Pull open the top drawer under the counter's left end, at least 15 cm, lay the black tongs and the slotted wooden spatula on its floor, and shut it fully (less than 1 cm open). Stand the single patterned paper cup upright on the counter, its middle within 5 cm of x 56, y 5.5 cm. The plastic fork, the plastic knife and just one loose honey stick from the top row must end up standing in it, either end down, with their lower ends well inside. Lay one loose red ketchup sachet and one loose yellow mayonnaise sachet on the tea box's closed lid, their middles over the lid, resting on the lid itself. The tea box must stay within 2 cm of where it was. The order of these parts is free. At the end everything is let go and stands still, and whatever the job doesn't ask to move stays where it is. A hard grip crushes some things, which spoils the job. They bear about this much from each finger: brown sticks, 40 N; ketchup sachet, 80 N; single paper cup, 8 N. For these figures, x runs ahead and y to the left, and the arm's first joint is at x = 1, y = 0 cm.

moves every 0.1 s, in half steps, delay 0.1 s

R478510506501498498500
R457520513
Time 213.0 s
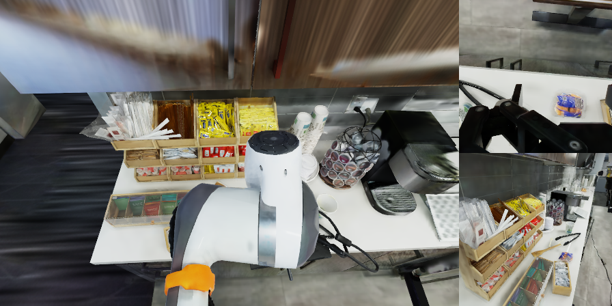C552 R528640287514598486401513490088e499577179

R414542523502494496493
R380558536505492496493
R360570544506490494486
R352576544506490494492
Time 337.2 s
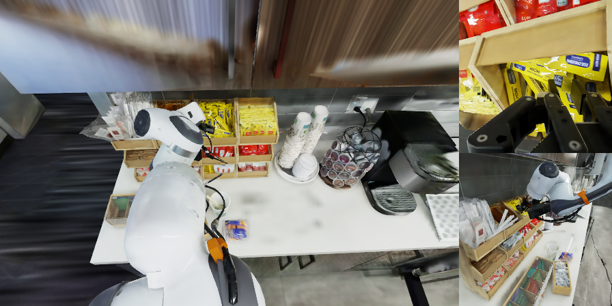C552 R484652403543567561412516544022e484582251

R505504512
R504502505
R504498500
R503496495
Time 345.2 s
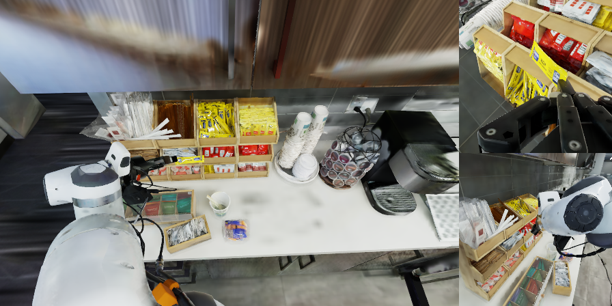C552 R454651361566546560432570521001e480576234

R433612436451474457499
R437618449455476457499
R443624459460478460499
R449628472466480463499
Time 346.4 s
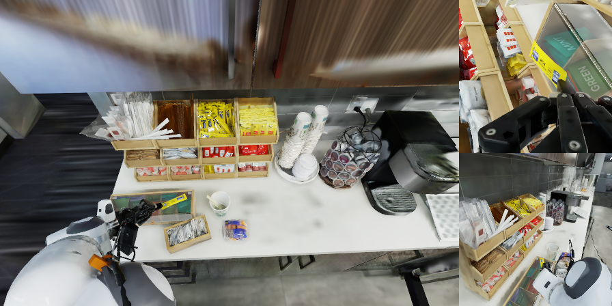C552 R434701342565548559465588468001e458588243

R494512528
R494506527
R495504525
R496506523
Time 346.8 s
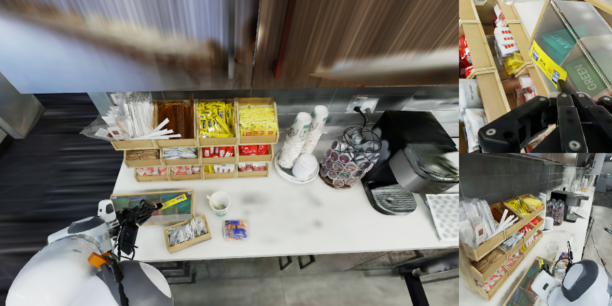C552 R434702343565548559465588468001e457590244

R499504515
R498504508
hold
R501496498
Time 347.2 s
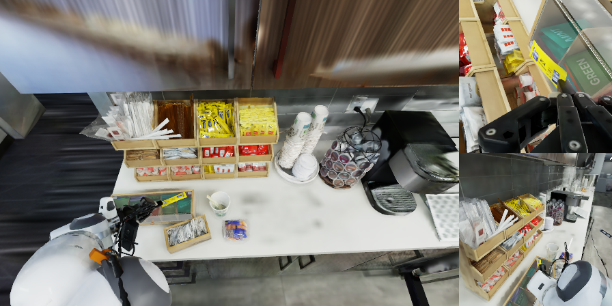C552 R433703346565547559464588469001e456592245

R503494495
R503492495
R505494496
R505494496
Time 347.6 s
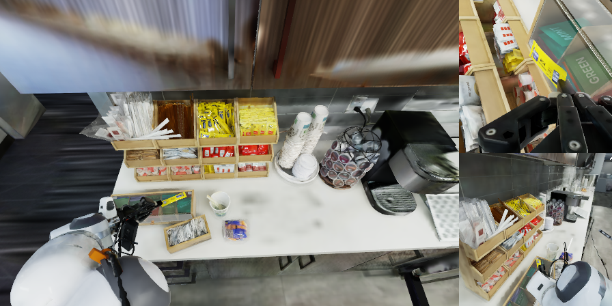C552 R433703346565547559465588468001e455592246

R505494496
R503494495
R503494495
R503494495
R502494496
R502496496
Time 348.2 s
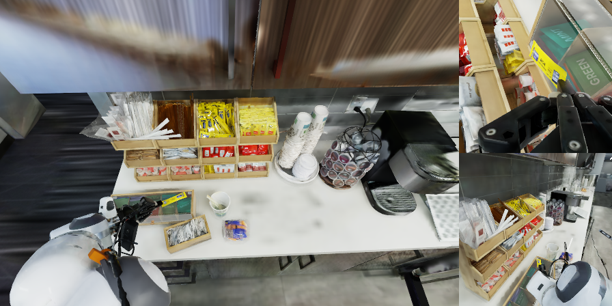C552 R433703346566547559465588469001e455592245

R502496496
R502500496
R502500496
R504502497
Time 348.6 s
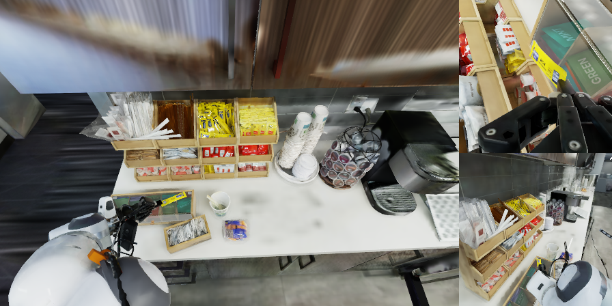C552 R433702345566547559465588469001e455592245

R504502497
hold
hold
hold
hold
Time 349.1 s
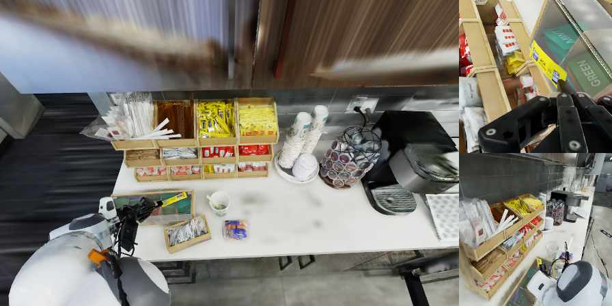C552 R434702345566547559465588468001e456591245

hold
R497500501500500500521
R497500501500500500521
R497500501500500500519
R499500502500500500509
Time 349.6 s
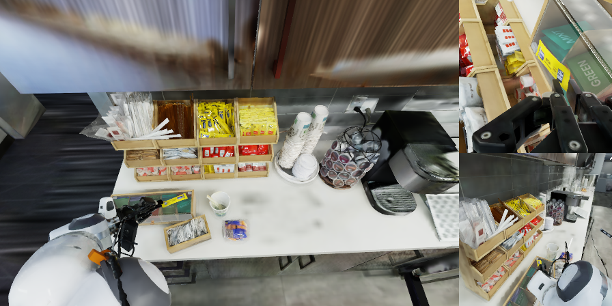C552 R434702345566547559465588468022e456591245

hold
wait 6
R490494492
R481486485
R469456474500504509500
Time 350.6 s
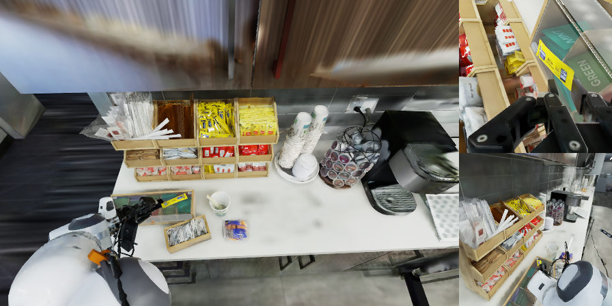C552 R433702345566547559465588468022e456591244

R462430465498508517500
R478404474493518537500
R499390486491526554500
R539416508489530569509
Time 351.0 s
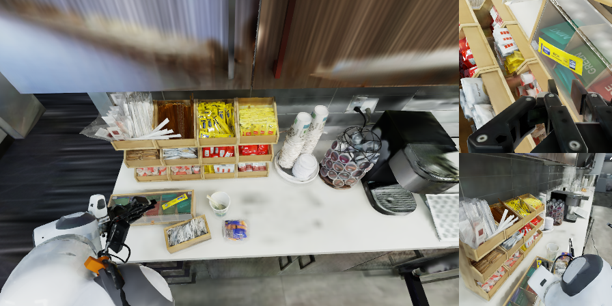C552 R429694341564555554454584470022e460587241

R568450526491532579509
R594490533493530583514
R607514534495532584506
R612524532499530584512
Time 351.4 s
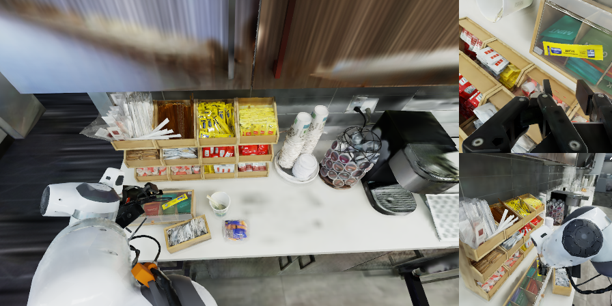C552 R440685347543581540418554479038e478578238

R613522535504528584507
R620514543511522575514
R624506552518518567509
R627498560526512553507
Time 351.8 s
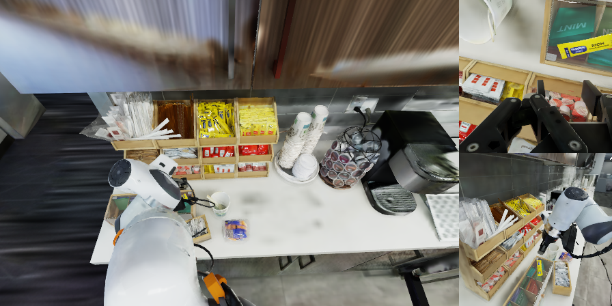C552 R459687356514591539402518493052e490574235

R624494568531506542500
R619490575537500527500
R616488580543496517500
R592494569537496507500
